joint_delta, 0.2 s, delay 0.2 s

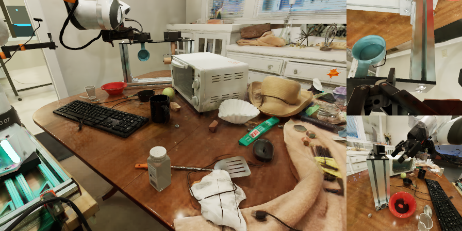R joints -58 32 73 -133 -41 179 -10, 605 250 262, 48 51 -72, -77 63 -7, 84. Camera 9 -644 375, 65 59 -47, 66 -75 -3

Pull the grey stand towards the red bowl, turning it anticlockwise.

R467524520483515469496499
